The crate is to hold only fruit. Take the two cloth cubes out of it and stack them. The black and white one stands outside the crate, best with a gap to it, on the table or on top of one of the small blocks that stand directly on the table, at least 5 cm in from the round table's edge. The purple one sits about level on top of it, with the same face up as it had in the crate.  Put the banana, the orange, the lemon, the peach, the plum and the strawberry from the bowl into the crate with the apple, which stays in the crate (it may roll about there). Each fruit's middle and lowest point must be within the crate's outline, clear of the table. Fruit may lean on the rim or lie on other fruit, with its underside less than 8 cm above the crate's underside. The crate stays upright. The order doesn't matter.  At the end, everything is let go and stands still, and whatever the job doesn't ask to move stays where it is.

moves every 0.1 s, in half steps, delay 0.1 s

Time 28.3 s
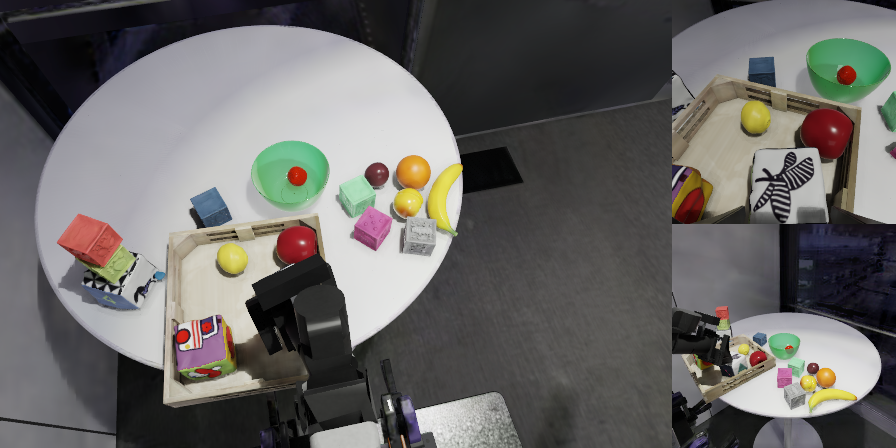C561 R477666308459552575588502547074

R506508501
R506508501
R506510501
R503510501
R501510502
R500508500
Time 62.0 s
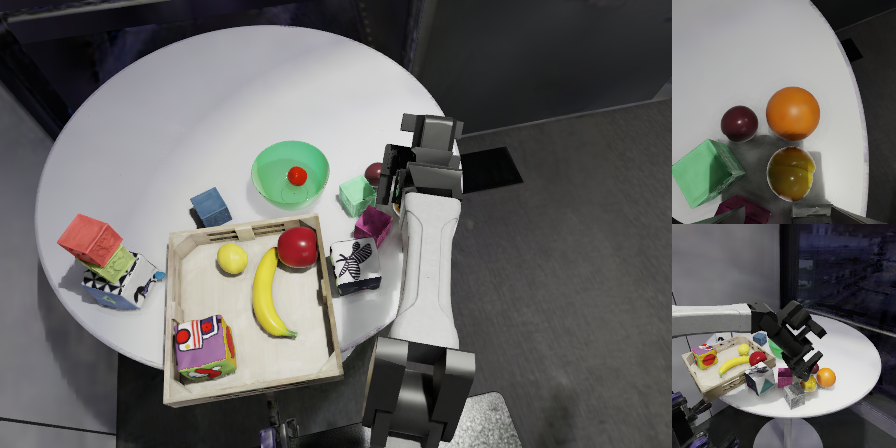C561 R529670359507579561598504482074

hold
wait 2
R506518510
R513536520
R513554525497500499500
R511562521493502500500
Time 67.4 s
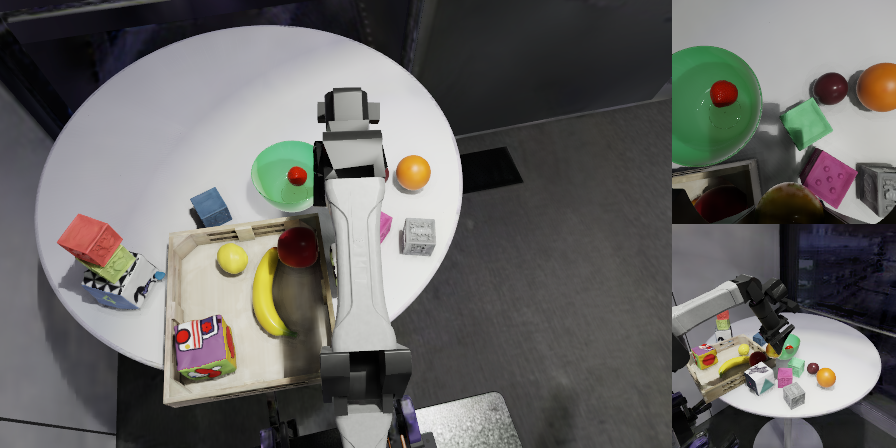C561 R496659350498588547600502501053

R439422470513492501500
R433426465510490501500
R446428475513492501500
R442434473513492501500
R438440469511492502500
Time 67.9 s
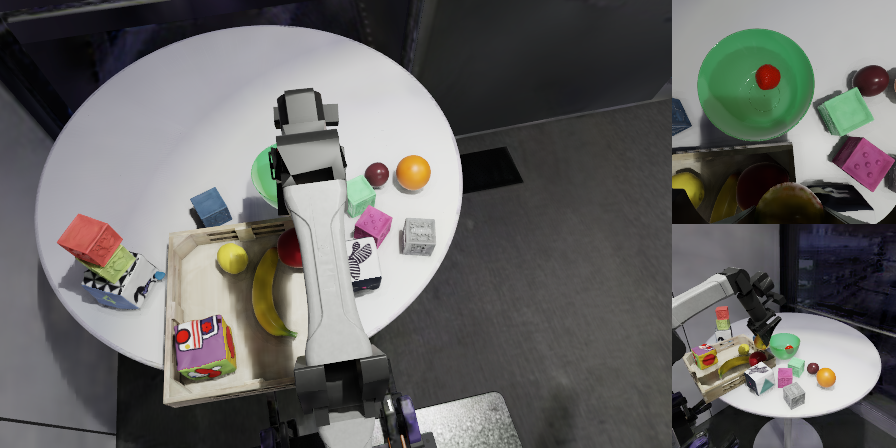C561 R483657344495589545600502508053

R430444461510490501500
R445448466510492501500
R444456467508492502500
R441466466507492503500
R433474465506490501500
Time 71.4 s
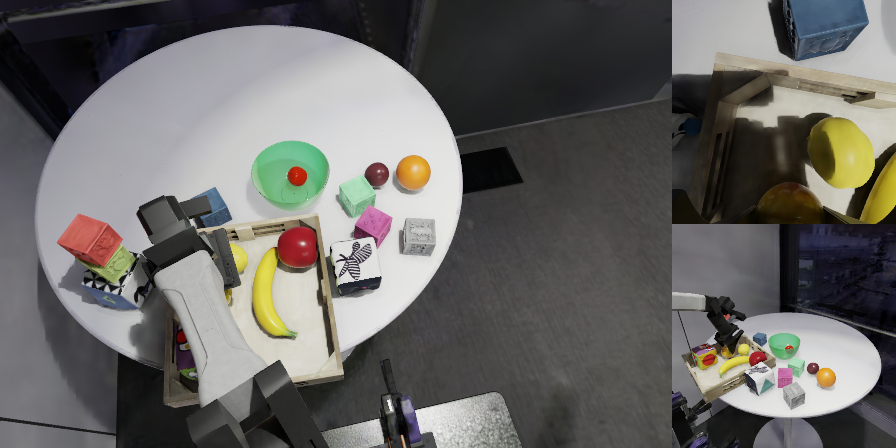C561 R440684321486592536594502533053

R496494500
R497494499
R497494499
R497494499
R497494499
R497494499
R498494501
R501494502
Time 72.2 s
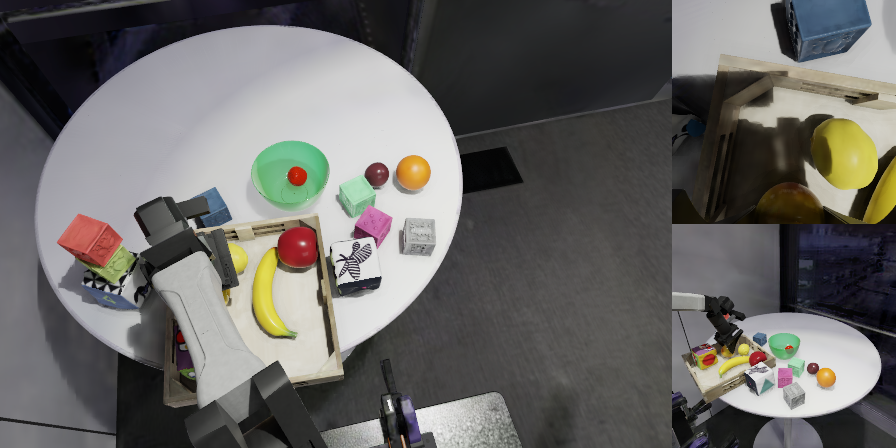C561 R440684321486592536594502533053

R501494502
R501494502
R501494502
R501494502501500502514
R501494502500500500514
R501494502500500500509
R502494503
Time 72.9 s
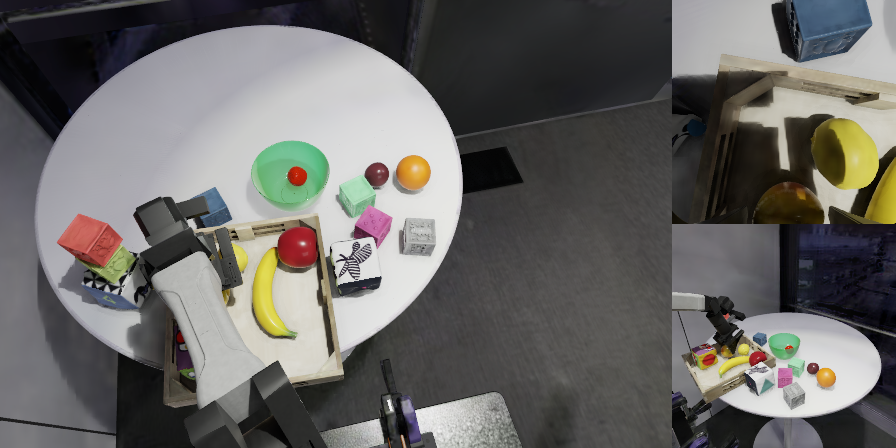C561 R440684321486592536594502533066

R502494503
R499494503
R499494503
R502456499
R506418494
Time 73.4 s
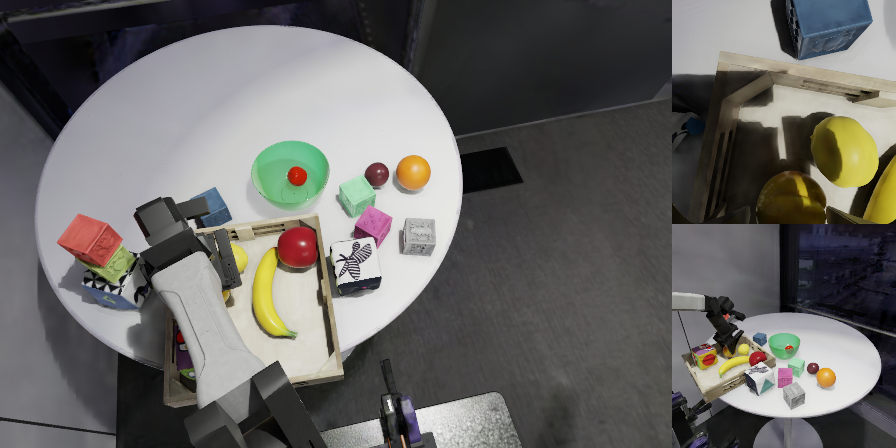C561 R440683319487593534594501533066

R510380496505500504500
R513358499509500506500
R525356503515506509508
R540362508520514509508
R567378512521522508500
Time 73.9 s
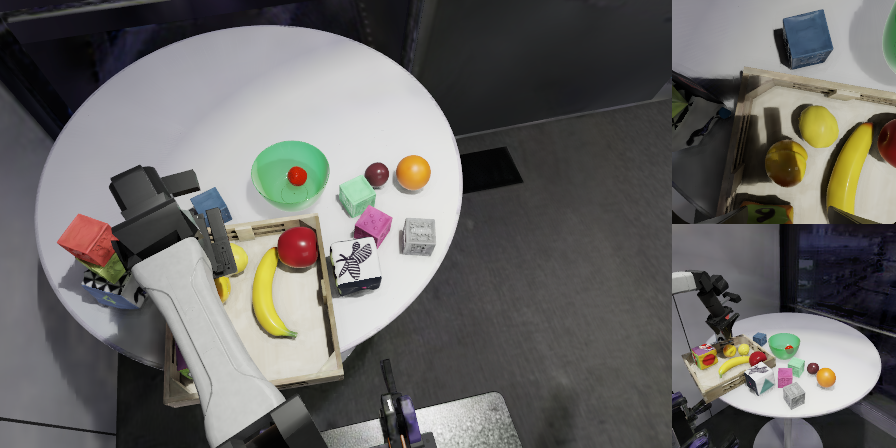C561 R444656317485591538595503532075

R583390519521526508500
R590418523520528506500
R591442528517526504500
R585462526514522503500
R561488521507516500500
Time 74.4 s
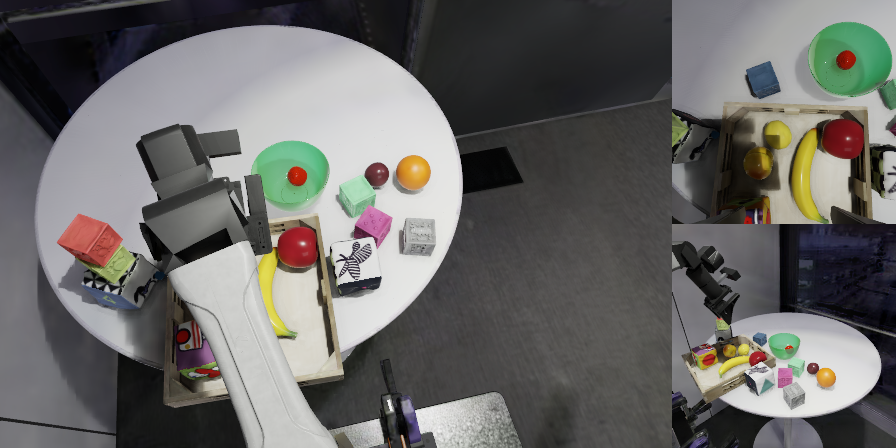C561 R460636320485584553598506517074

R563506524504514500500
R569516530504514500500
R585518534506516498500
R566516522502512499500
R563520522504510500500
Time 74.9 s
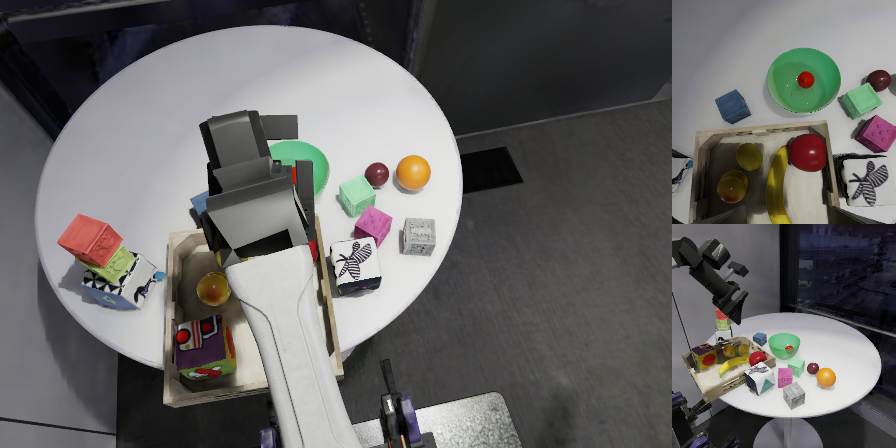C561 R475634326491579561600508505074

R564526530506510501500
R578534534506512501500
R563534524500510500500
R558540525500510500500
R558542532504510502500
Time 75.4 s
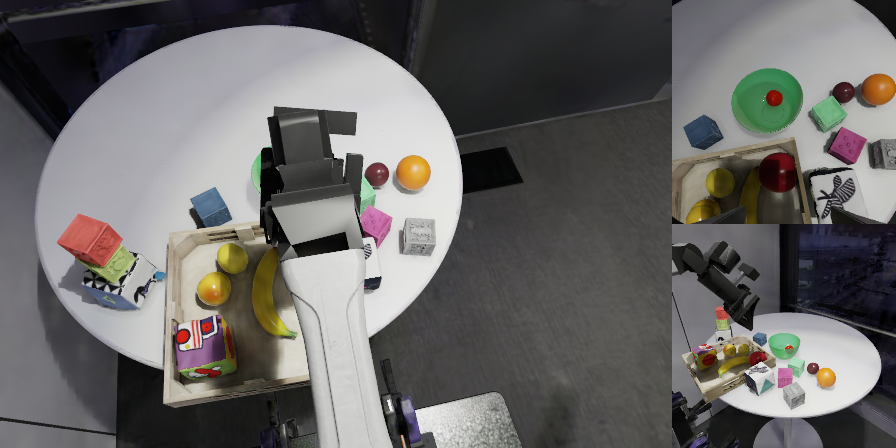C561 R487635332495574567599510497074

R568548537505512504500
R557546523501510502500
R554550525501510502500
R554550532504510502500
R564556538505512504500
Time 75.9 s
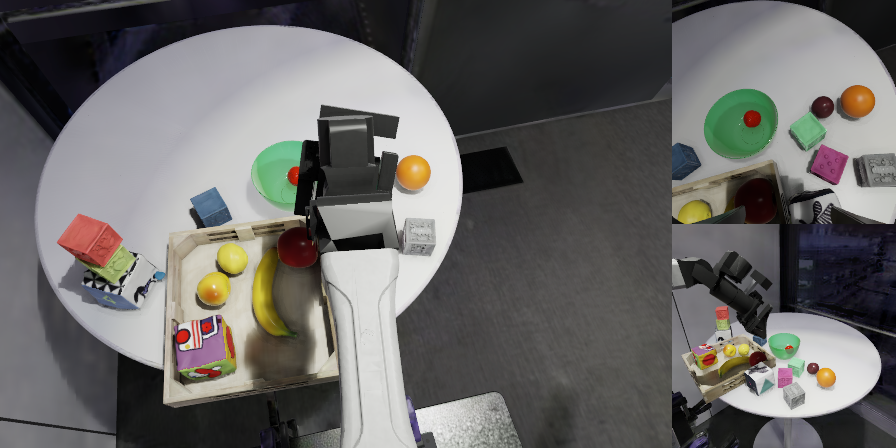C561 R498639341499567574599513490074

R554554525499510503500
R550566527498510504500
R548574538500510504500
R558588546499514506500
R547592534492512505500
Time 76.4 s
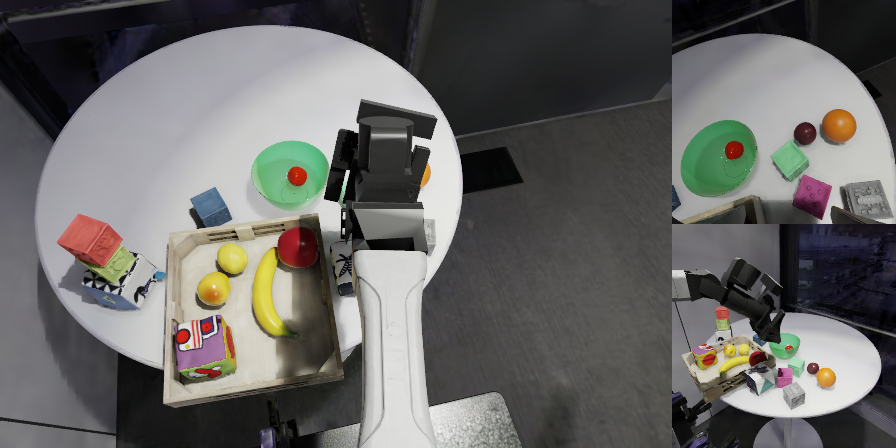C561 R510640349504558582597517484074

R546606535490514506500
R546610542494514509500
R555614550495518510500
R546610532489514509500
R545614533489514509500
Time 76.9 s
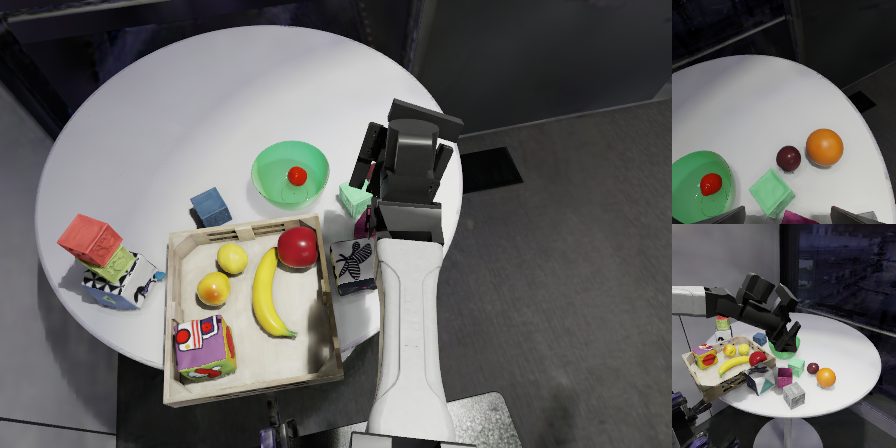C561 R519648357510554584595521476074

R543610542493512507500
R549612547494512509500
R544608536491512508500
R539592535490508506500
R531570537493504504500
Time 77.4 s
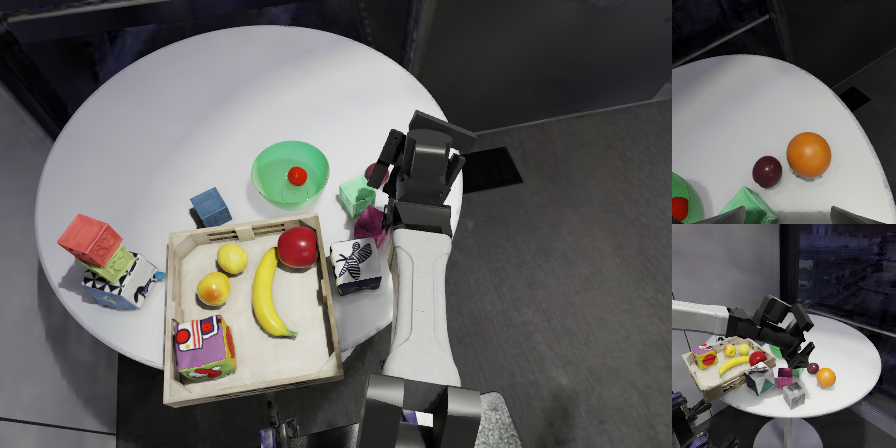C561 R526661364513554583593523470074

R527558540
R526560533
R524560527495502503500
R521560522495502503500
R518558522494502502500
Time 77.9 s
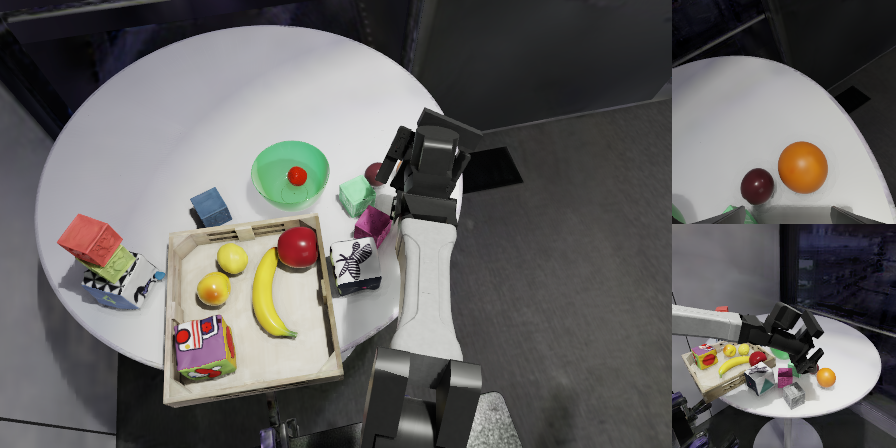C561 R530664369513553584592524470074

R517556520494502502500
R517556520494502502500
R521558518494502502500
R520556516494502502500
R516554511494502502500
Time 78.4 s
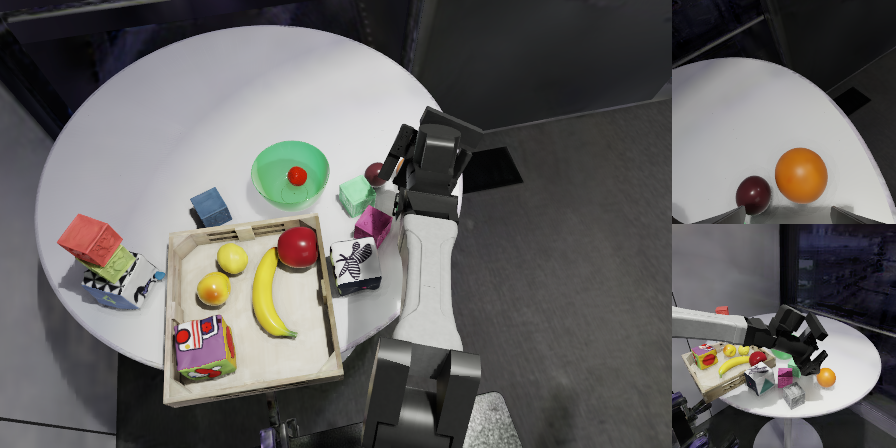C561 R531665372514553584592524470074

R513550509494500502500
R510548508494500502500
R510548508494500502500
R511548507494502502500
R509544504494502502500
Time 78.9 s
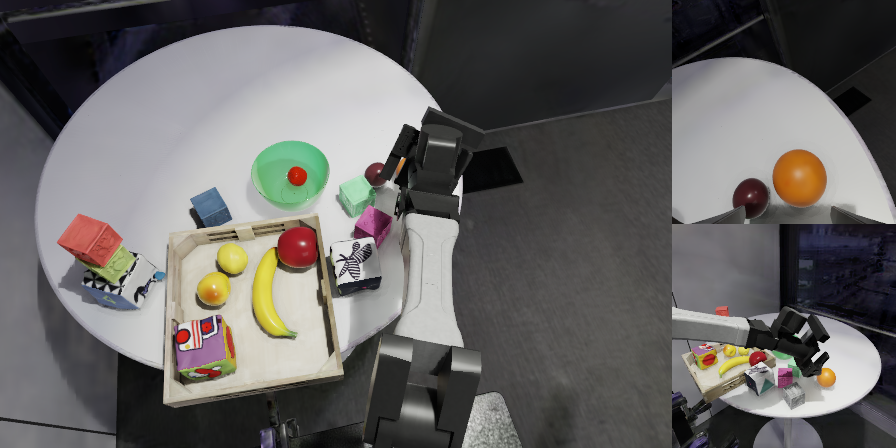C561 R532668373513554583592525469074

R506530501
R503510501
hold
hold
hold
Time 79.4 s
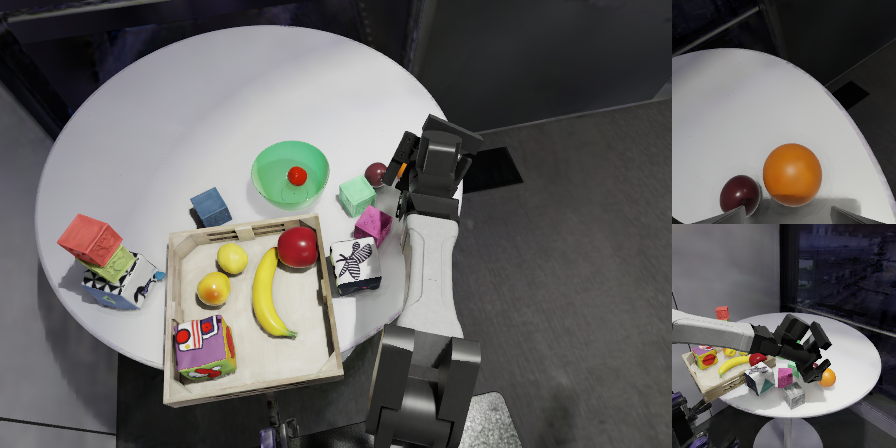C561 R533672373514555582592524468074

R509514514
R518528529
R518540540
R512546537
R503538531
R500524526
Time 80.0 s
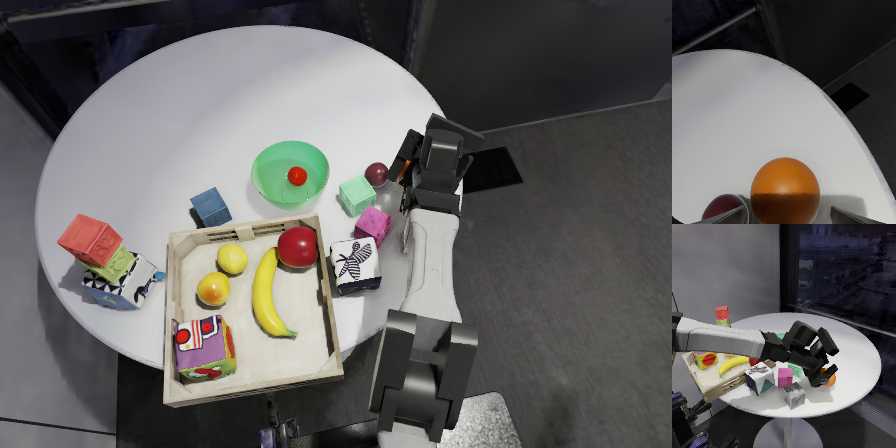C561 R536679380514555582591525468074

R498516523
R496512519
R495516515
R494516509
R494518509
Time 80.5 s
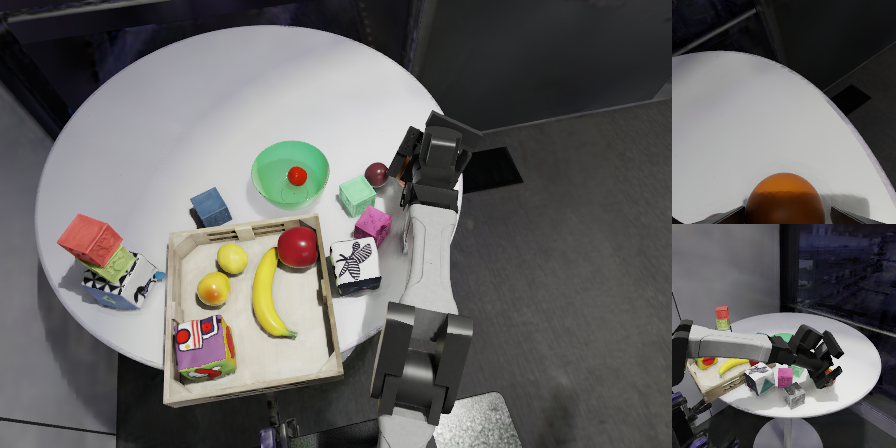C561 R537680384514554583591525468074

R492518510
R493518511
R491518508
R490514504
R491510501
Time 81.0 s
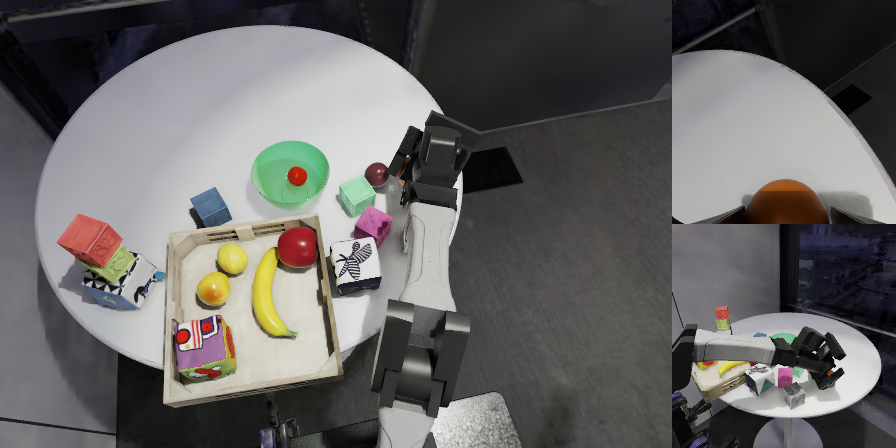C561 R537682386514554583591525468074

R491508501
R491508501
R493508500
R494506499
hold
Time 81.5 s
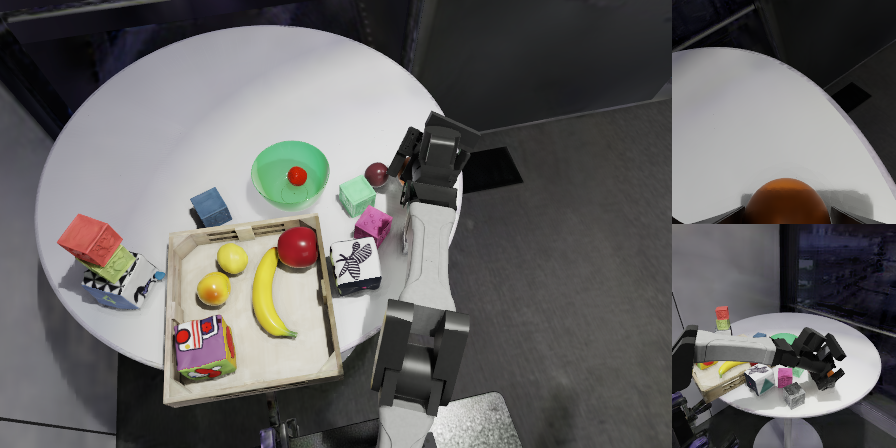C561 R537683386514555582591525468074

hold
hold
R498500501500498500494
R498500501500498500494
R498500501500500500488
R498500501500500500494
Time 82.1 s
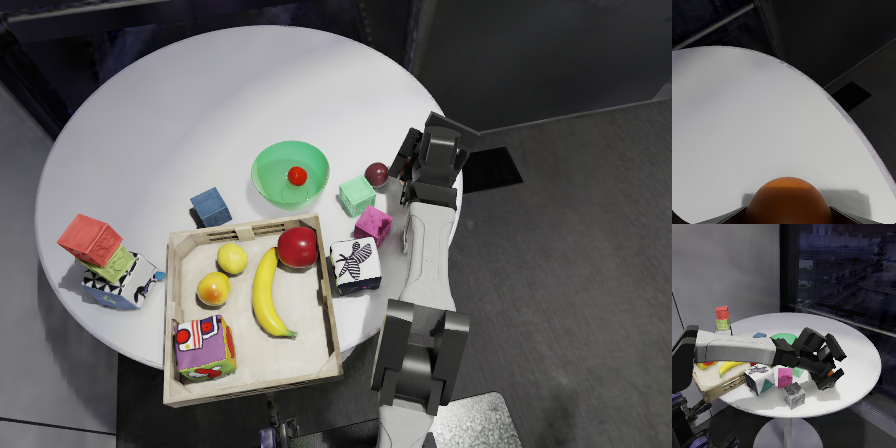C561 R537683386514555582591525468068

R498500501500500500488
R500500500500500500488
R500500500500500500494
R499500498500500500488
R497500499500500500494
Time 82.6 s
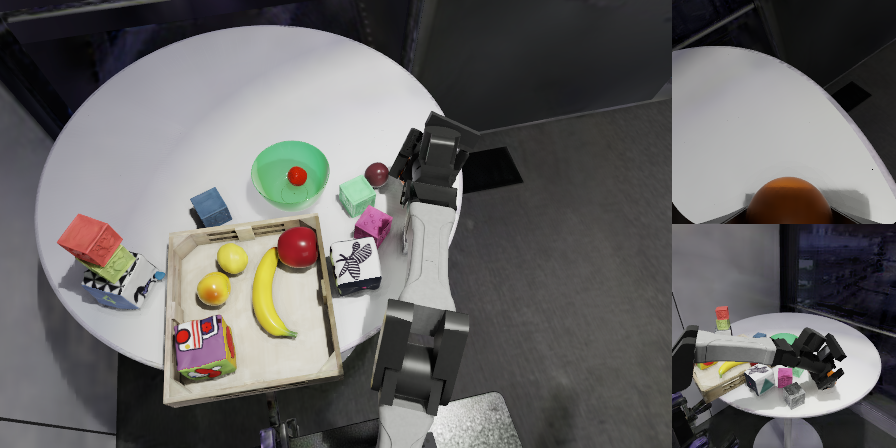C561 R537683386514555582591525468065

R499500498500500500494
R500478500500500500494
R499456498500500500504
R490426492502502499500
R484402489504504500500
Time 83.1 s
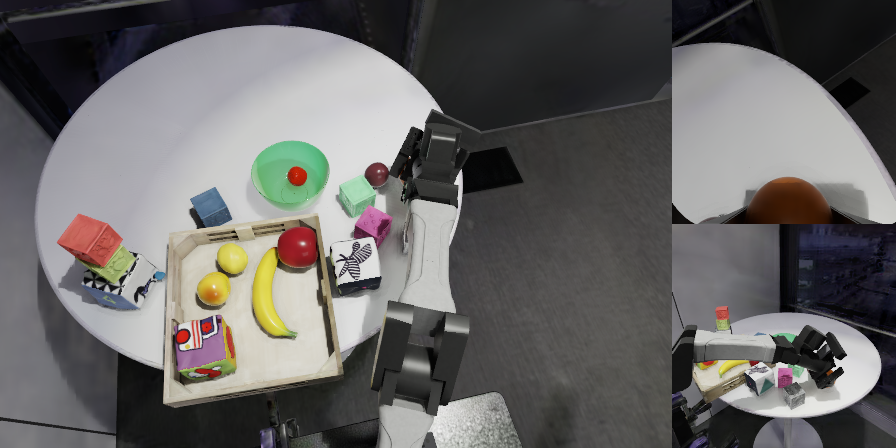C561 R537681385514557581591524467066

R467380471506508498500
R458338463512512497500
R469342470517512497500
R465340456517514497500
R459366436511516498500
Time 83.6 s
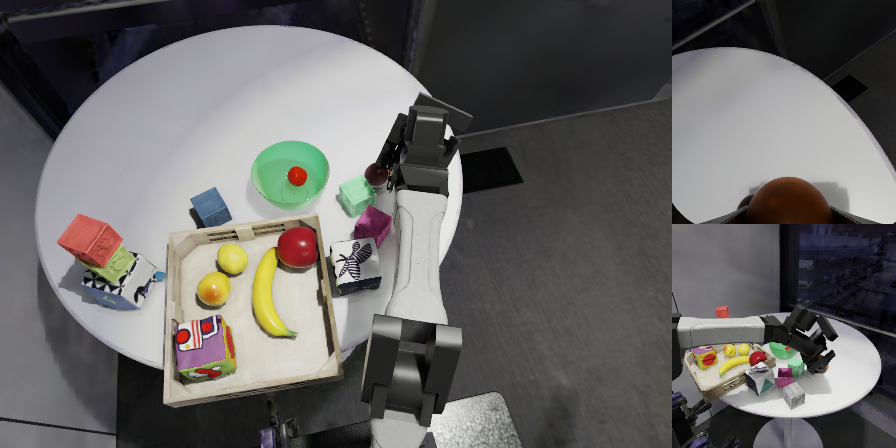C561 R528664380516557581591524466066

R454400423504518500500
R450414425506516501500
R452420428506516501500
R474434448507514500500
R475442445507516500500
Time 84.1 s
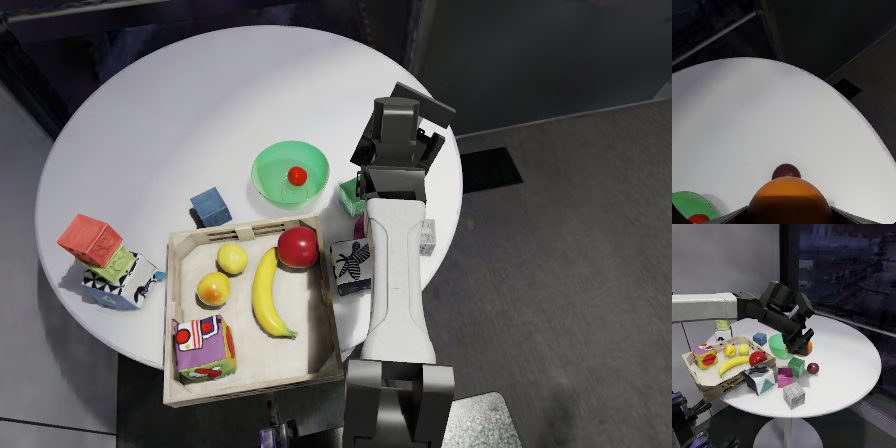C561 R517652368520557580589523461066

R470450434504516500500
R457448425506516501500
R468446442509514499500
R469450439510514501500
R468462430507516500500
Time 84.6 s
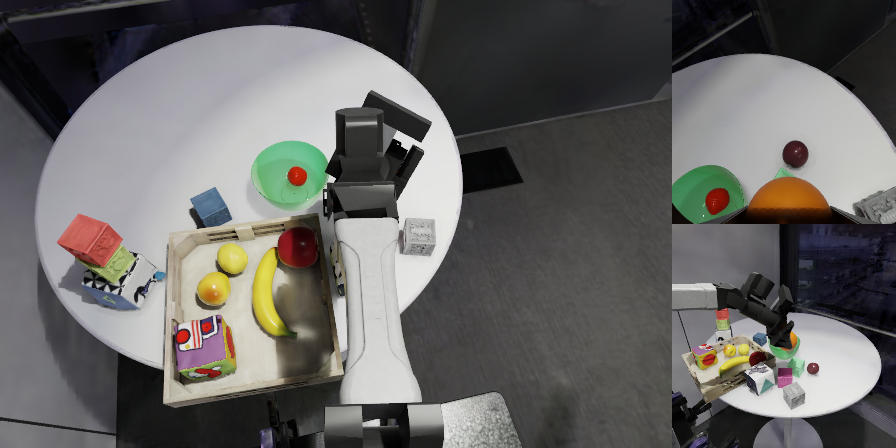C561 R508648358524557578588522457066

R461470423507516500500
R468466442508514502500
R471470443510514501500
R471480435510516501500
R465490425507518500500
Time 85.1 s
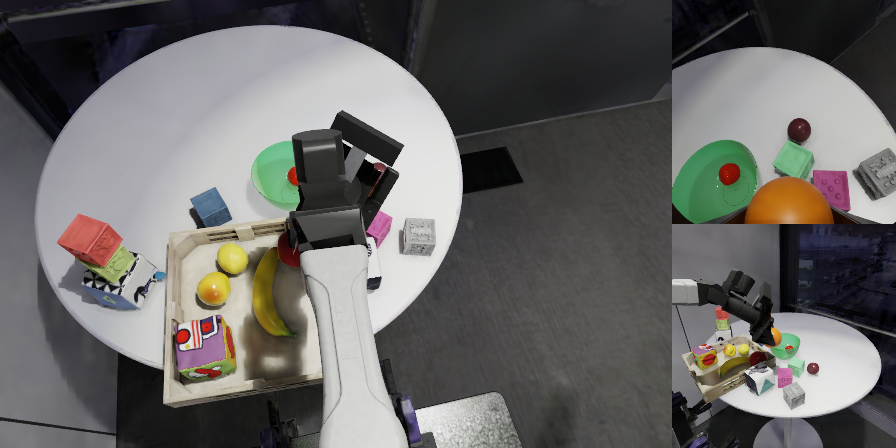C561 R498648347528558577586521453066

R472484444508514502500
R475490445511514502500
R476502439510516501500
R472512430508518502500
R477500448508514502500
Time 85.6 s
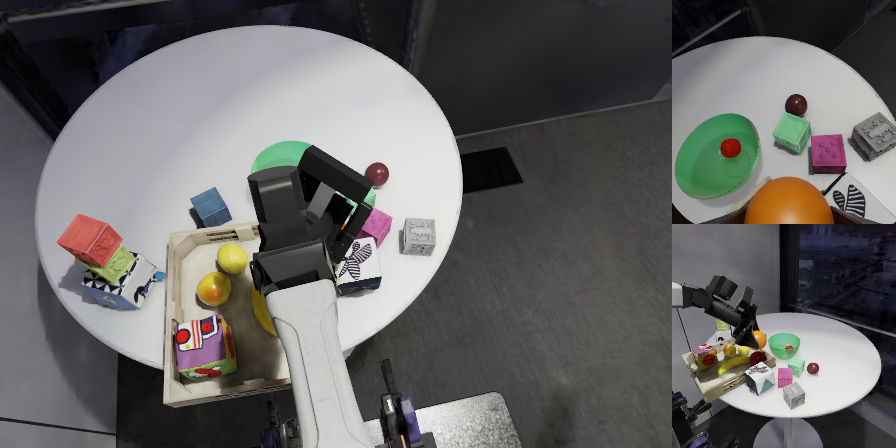C561 R488653336532558575584519450066

R483508454511516502500
R486518452511518502500
R483534442508518502500
R485520457509514504500
R493526467512514504500
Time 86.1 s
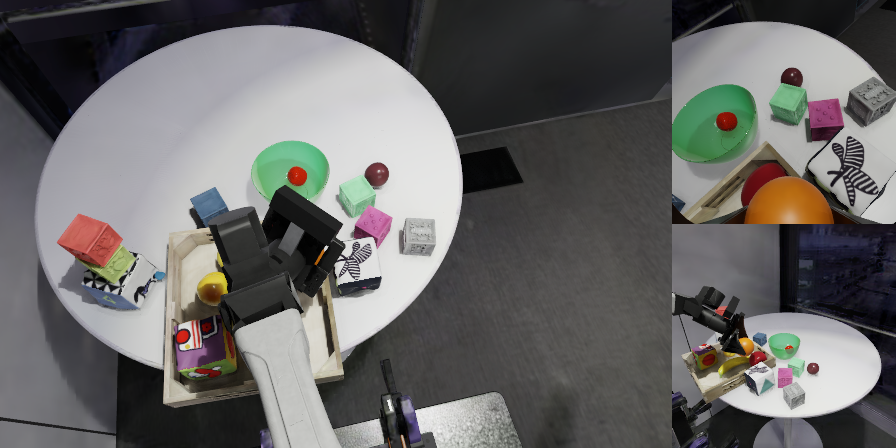C561 R481662327535558573582518446066

R499532472512516504500
R497548466508516502500
R499532472508514502500
R504532481508512502500
R511536488506512501500
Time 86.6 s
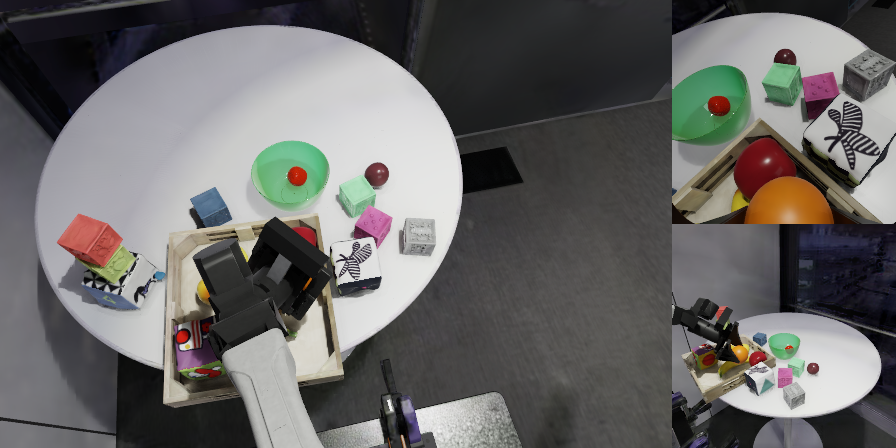C561 R478669324538555574579522443066

R513546487502510499500
R510546486499508498500
R509540485499506498500
R509532487
R510526489
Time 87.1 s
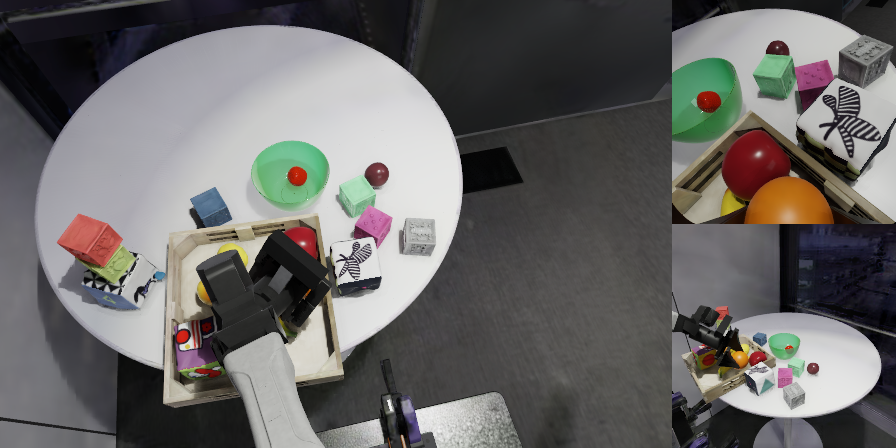C561 R478676324540554574577523441066

R510528489
R510528489
R510530489
R510526486
R510520486
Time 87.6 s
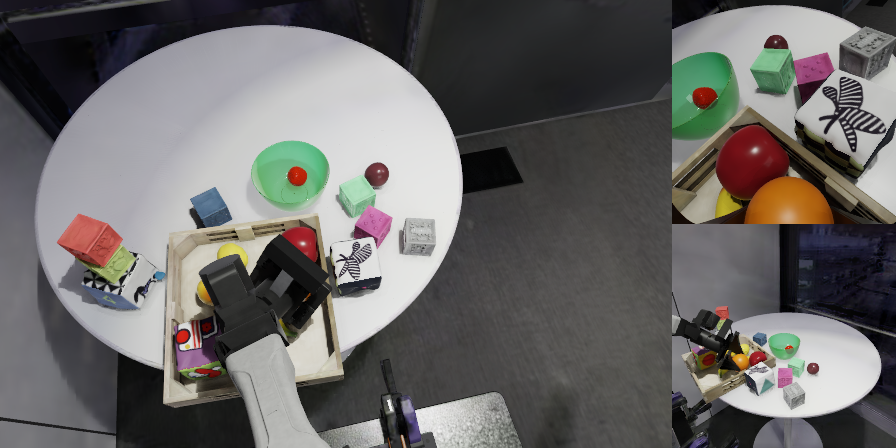C561 R478679324541554574577523441066

R510514486
R510510489
R510510489
R510510489
R510510489
R506506491
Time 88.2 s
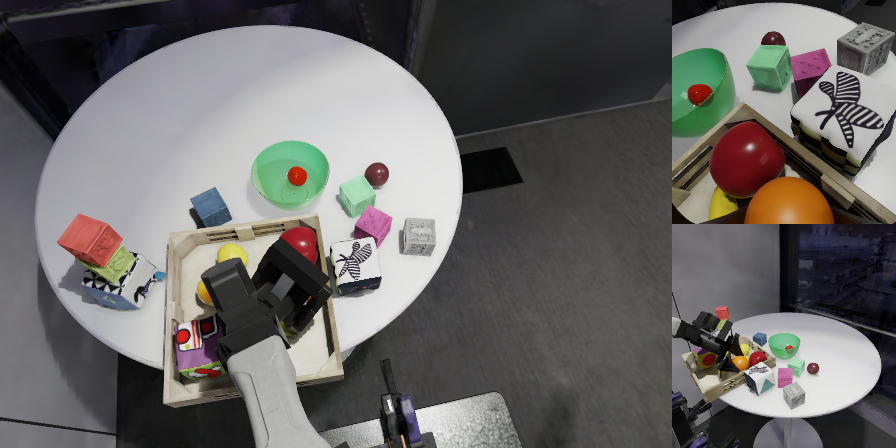C561 R479681323541555573577522440066

R502498496
R502496499
R502496499
R500496500
R500494500
